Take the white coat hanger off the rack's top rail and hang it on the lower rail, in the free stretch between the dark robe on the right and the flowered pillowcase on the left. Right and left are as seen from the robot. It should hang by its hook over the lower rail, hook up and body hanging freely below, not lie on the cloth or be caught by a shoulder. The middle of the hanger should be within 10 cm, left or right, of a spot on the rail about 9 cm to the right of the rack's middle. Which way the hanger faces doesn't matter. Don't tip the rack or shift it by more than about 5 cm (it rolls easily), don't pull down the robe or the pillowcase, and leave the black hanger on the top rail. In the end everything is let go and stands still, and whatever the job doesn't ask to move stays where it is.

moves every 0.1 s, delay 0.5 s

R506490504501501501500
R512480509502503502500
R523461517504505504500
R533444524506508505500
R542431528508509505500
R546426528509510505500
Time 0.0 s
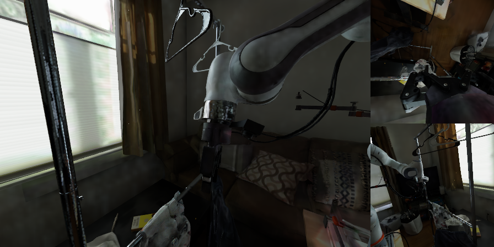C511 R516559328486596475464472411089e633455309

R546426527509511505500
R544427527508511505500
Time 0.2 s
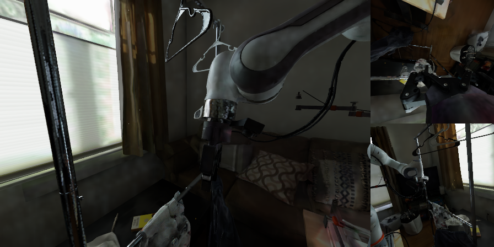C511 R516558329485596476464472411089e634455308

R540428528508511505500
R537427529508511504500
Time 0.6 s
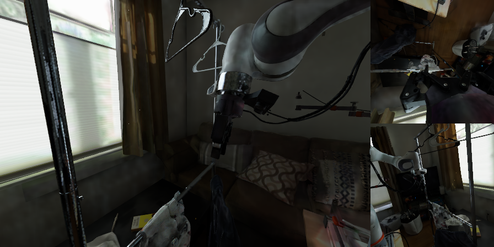C511 R524539338478596483459475412089e649458302

R531426533508511503500
R530426533508511502500
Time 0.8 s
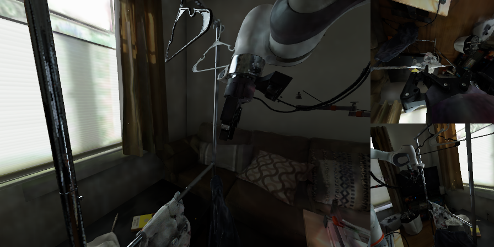C511 R530529341474596488456477413089e656460298

R529427535508511502500
R528427535508511502500
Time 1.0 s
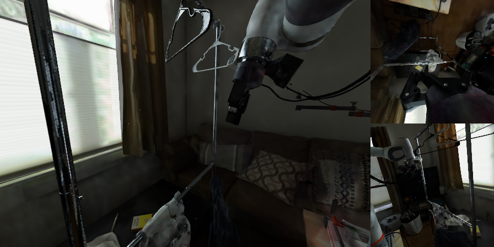C511 R535519346470595493452479415089e661463294

R527427537508512502500
R527427538508512502500
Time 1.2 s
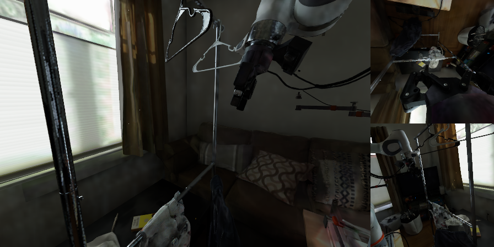C511 R539508350467594499449481416089e664465292

R526428540508512501500
R524428542507512501500
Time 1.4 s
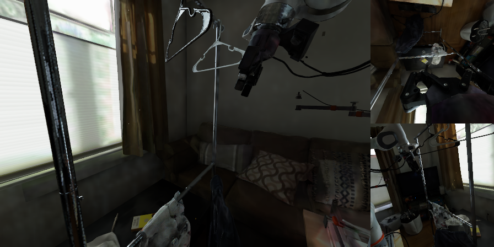C511 R543497355465594504445483418089e665466290

R521429545507513501500
R519430548507513500500
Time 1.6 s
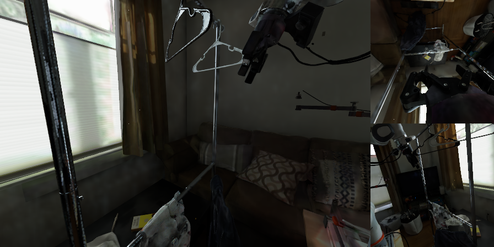C511 R546487360463592510442485420089e665466289

R518432551508513500500
R517433554508513500500
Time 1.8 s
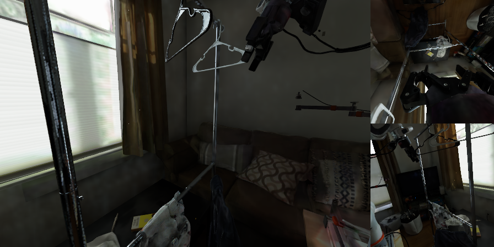C511 R550477365461591516438488423089e664466288

R515436559508514500500
R515439562508514500500
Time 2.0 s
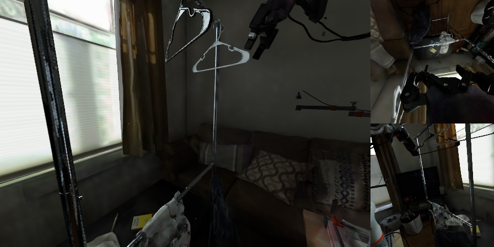C511 R554466370460589522434490425089e662465288

R511451559506513500500
R508464552505511500500
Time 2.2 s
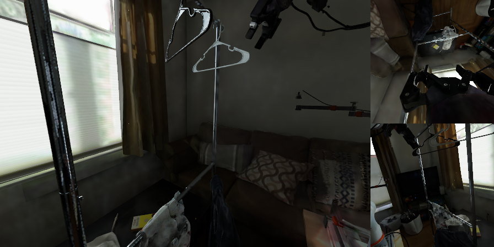C511 R557457376460587529430492429089e659463290

R506474543504509499500
R505479535503508499500
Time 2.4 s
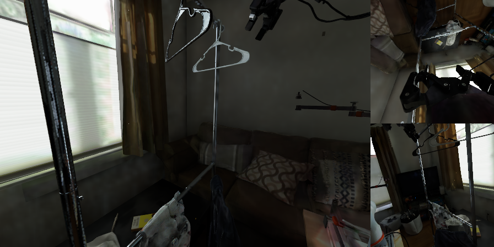C511 R560448384461585535427494432089e655461292

R504481529503506500500
R503485521503505500500
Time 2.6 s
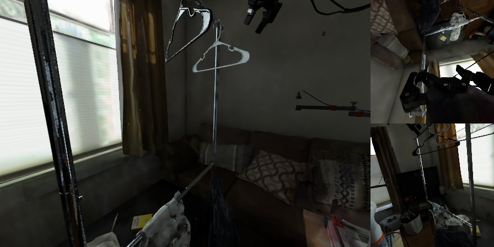C511 R562439392462583541423496437089e651459295

R503488518503504500500
R503490517503504500500
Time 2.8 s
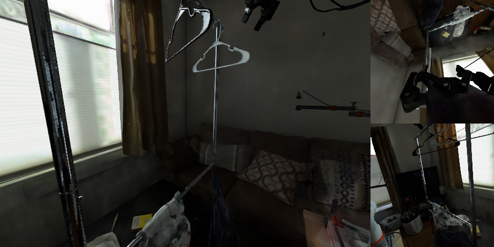C511 R563435399464582545420497440089e647458299

R503491518503504500500
R503492518502504500500
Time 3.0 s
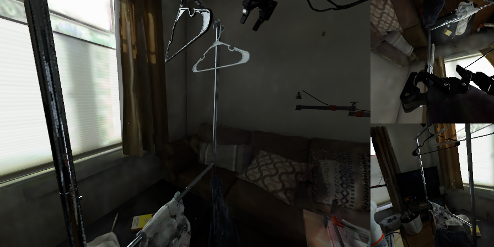C511 R563433404465581547418498442089e645457301

R502492518502504500500
R502492518502504500500
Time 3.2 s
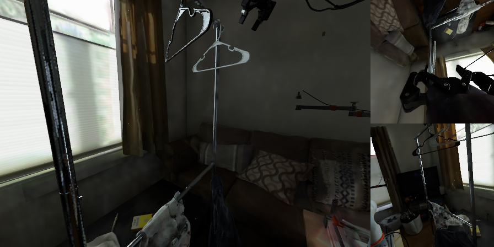C511 R563432406466581548417498444089e643456302

R502492517503504500500
R502492514503503500500
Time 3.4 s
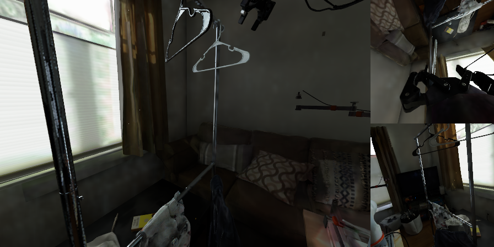C511 R563432407466580549417499444089e643456303

R502492511502503500500
R503492508502503500500
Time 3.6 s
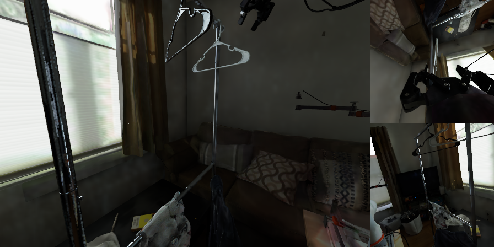C511 R564432409466580549417499445089e642456303

R503492507
R503493507
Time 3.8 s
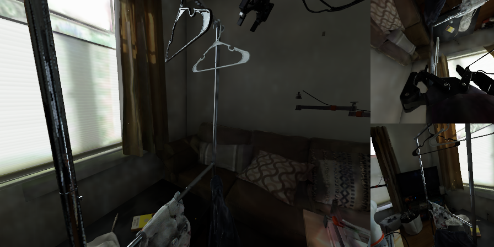C511 R563432410467580550416499446089e642456304

R503493507
R502494506
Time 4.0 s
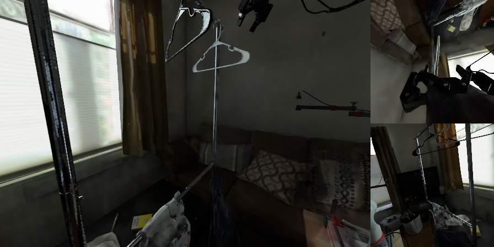C511 R563431412467580551416500446089e641456305

R500496504
R500498503
hold
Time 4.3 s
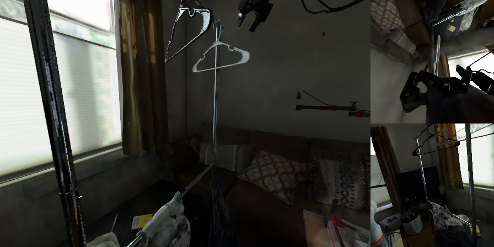C511 R563431412467579551416500446089e641456305

hold
hold
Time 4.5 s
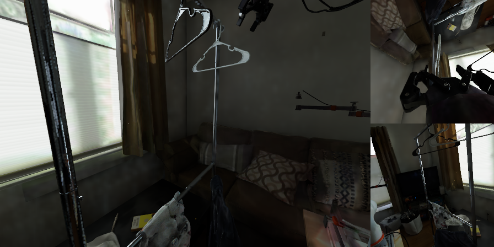C511 R564430413468579552415500447089e641456305

hold
hold
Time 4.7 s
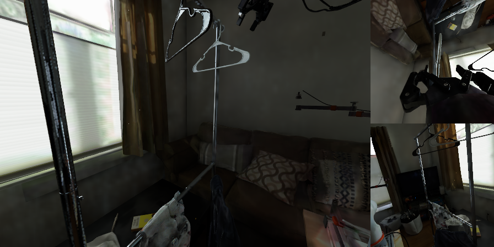C511 R564430413468579553415500448089e640456305

hold
hold
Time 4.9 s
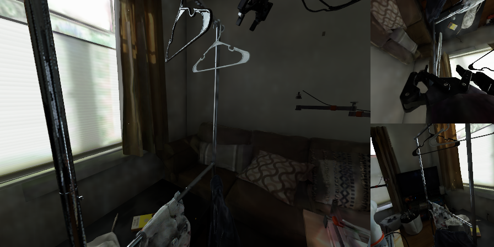C511 R564429414468579553414500448089e640456306

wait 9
R494502508498499499490
R487503518497498499490
R479506530496498498474
R472507540495497497481
R469507540494496497484
R470507537495496497478
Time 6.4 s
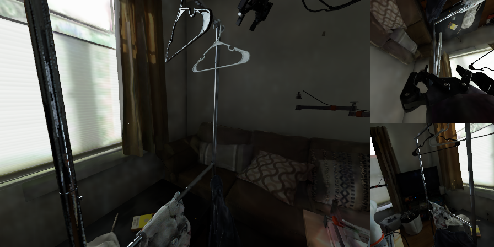C511 R564429414468579553414500448088e640455306

R473506531496496498483
R477504525496496498483
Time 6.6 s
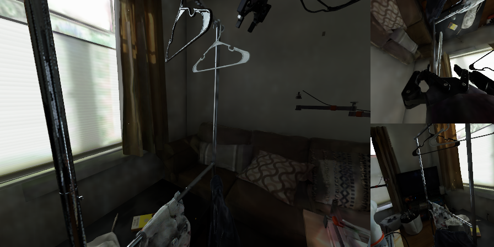C511 R563430416469579553414501449077e638455307

R482502519497495499490
R486500514497495499500
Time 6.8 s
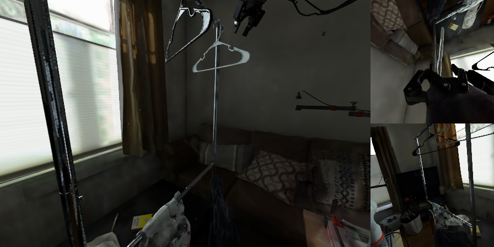C511 R561432421470581551414500449062e634455312

R489501511498496499492
R490502508498496499492
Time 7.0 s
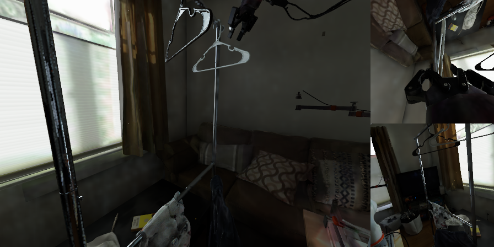C511 R557434427472582549414501449056e629455317

R491503507498496499494
R491504507498496500500
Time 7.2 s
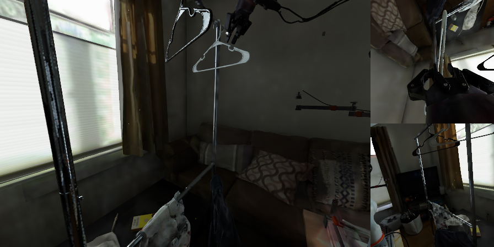C511 R554436430472584548414501449043e626455321

R492504508498496500500
R492505508498496500500
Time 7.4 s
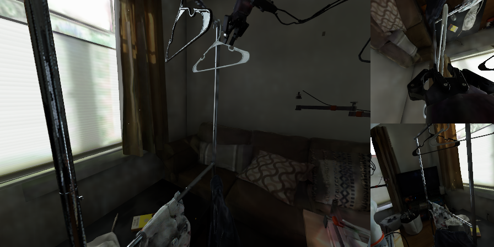C511 R553436432473584547414500449041e623456324

R493503506498496500500
R494501504499496500466
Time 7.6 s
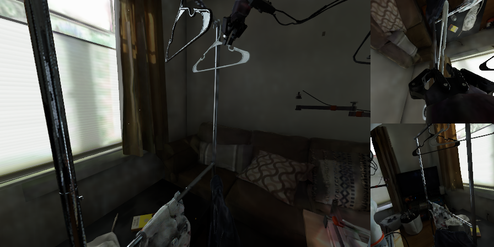C511 R552437433473585546414501449034e622456326

R495500502499496500466
R496499501499496500469
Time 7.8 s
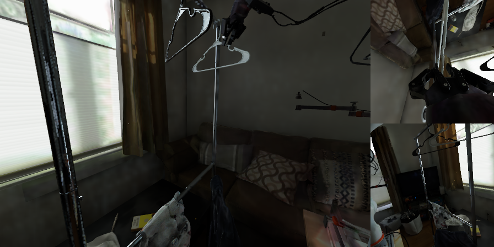C511 R551438434473585546414501449034e621456327

R496499501499496500480
R496499501499496500490
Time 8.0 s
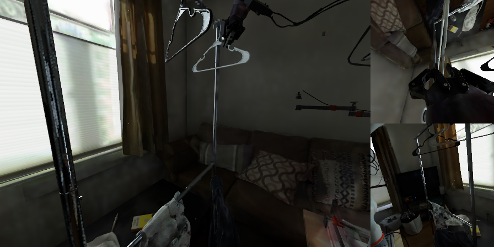C511 R551438435474585545414500449034e620457328

R497499502500497500493
R498499502500498500493
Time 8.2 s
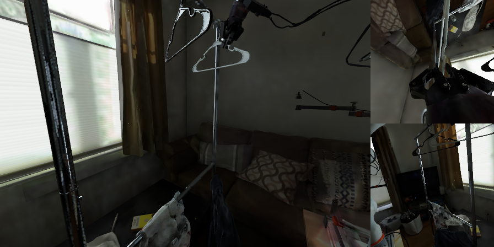C511 R550439436474585545414500449025e620457328

R498499501500499500493
R499500500
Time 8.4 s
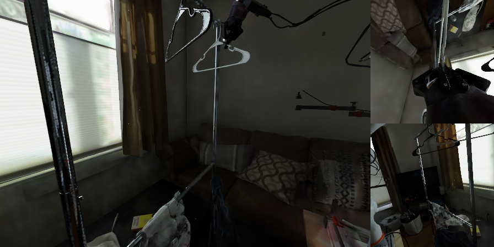C511 R550439435474586545414500448009e620457328

hold
hold
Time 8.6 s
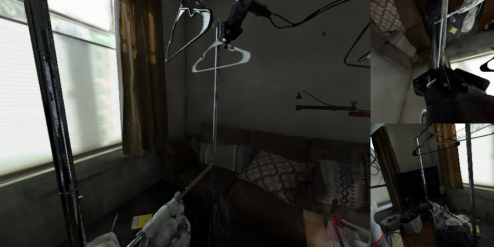C511 R550439435473586544415500447007e619457329

hold
hold
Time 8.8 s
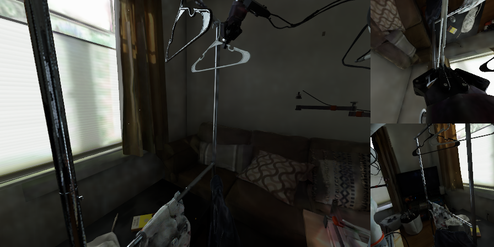C511 R549439436472586543416500446007e619457330

hold
hold
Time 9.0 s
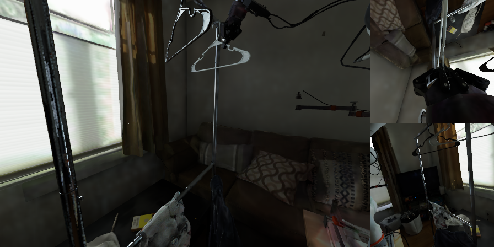C511 R549438436472586543416500446007e618457330

hold
R499489500503500501493
R498478501506500502493
R498468496508500504493
R498461492511500505493
R503470480509499504493
R509480467507498502493
R510491470505499501493
